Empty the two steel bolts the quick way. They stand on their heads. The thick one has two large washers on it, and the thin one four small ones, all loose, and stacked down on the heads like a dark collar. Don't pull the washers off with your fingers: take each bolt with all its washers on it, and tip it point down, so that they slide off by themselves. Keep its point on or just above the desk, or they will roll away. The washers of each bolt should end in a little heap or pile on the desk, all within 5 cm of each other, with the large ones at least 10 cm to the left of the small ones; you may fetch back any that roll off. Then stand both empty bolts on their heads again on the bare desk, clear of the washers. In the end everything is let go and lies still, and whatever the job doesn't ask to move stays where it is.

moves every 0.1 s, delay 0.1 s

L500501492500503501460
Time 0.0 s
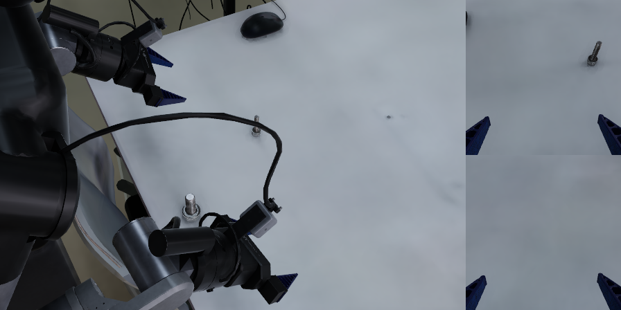C553 R521734375565560546557501418103e420688310 L473732474577558526531502405103e359688430

L499501484500506501460
L499502473500510502460e487492519
L498503466500512503479e487491524
L499502469500511503491
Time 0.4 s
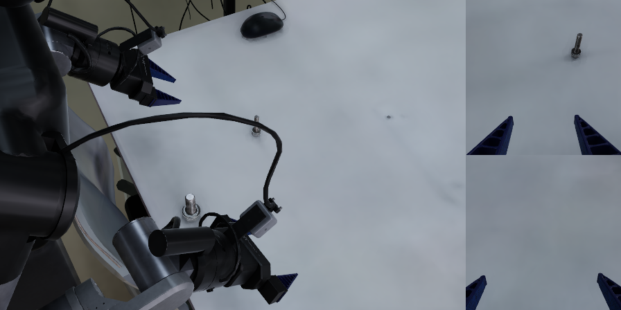C553 R521734375565560546557501418103e420688310 L472733465578560517519503402052e356687434

L499502469500511503500
L499503465500513503500
L500502466499512502500
L500501467500512503500
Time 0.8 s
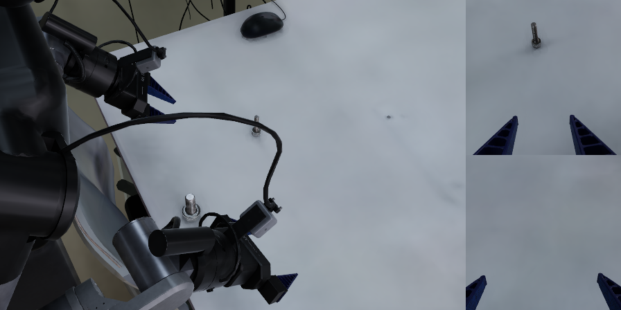C553 R521734375565560546557501418103e420688310 L472734452577564504503502400051e354685440

L499502465500513503500
L500501467500512502500
L499502467500512503500
L500501464500514503500
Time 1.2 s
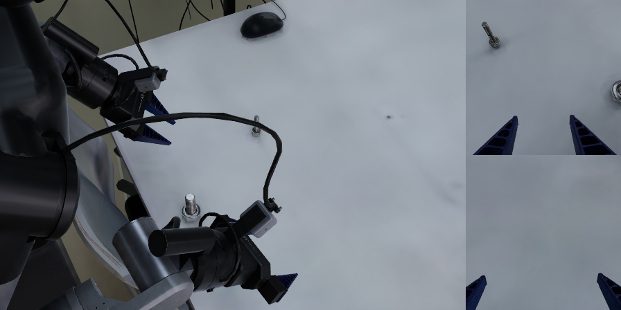C553 R521734375565560546557501418103e420688310 L471736438573568491485502401051e356686443

L500501467500512502500
L500502468500512502500
L500503468500512503500
L500503472500510502500
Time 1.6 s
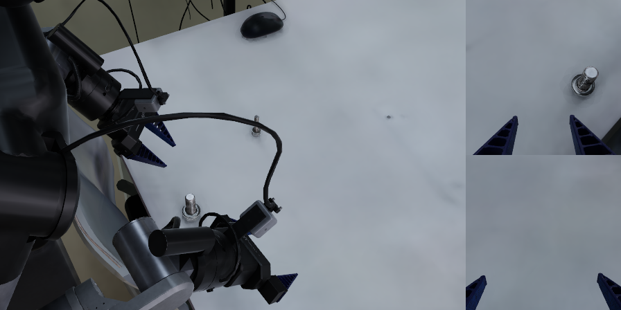C553 R521734375565560546557501418103e420688310 L471737425568570478468501405051e359687446

L500502481500507501500
L503505487500504501500
L505506489500503501500
L505507489500503501500
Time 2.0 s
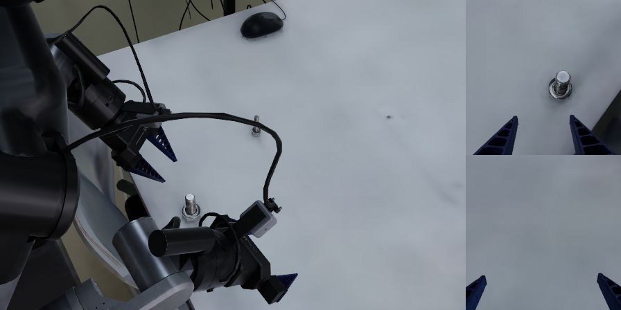C553 R521734375565560546557501418103e420688310 L472738418565571473461501408051e363690446

L504506492
L504505493500502501500
L503504494
L503503495500502500500
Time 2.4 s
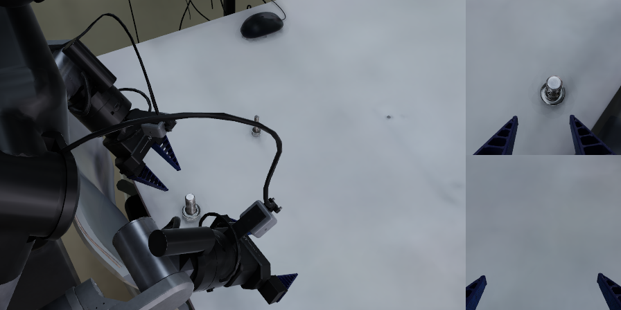C553 R521734375565560546557501418103e420688310 L473740415563572472459500409051e366691446

L503504495
L504503495500502500500
L503502495
L501501498
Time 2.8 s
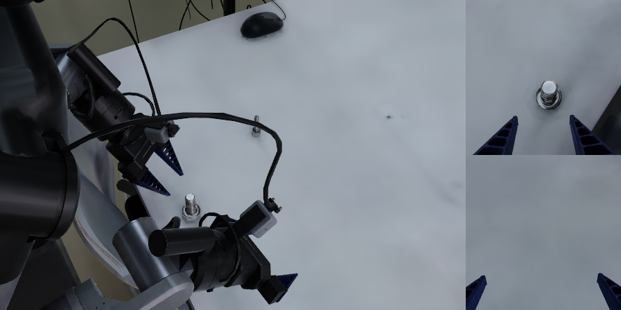C553 R521734375565560546557501418103e420688310 L474742414563572470457500410051e367692446

hold
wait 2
L502503498500500500494
L505505497500500500494
L509509494
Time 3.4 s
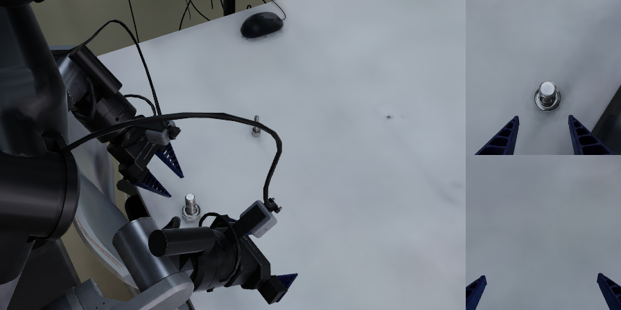C553 R521734375565560546557501418103e420688310 L475743413562572470457500410046e369693445

L511511493
L510510493
L508508495
L507506496e508502506
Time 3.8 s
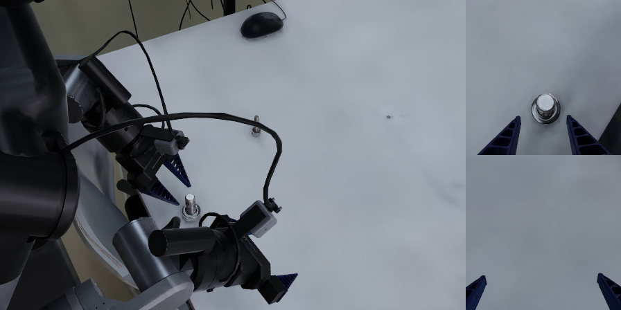C553 R521734375565560546557501418103e420688310 L478747411563572470457500410045e372694444

L506505496e508502508
L505504497
L504504497
L505504497
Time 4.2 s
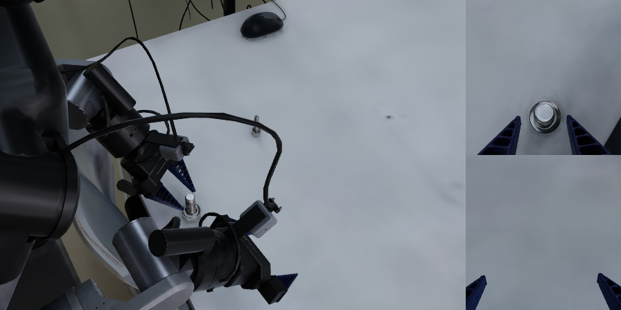C553 R521734375565560546557501418103e420688310 L480749410562572470457500410045e374695445

L505504496
L504503497e506501506
L502501499e504500508
hold
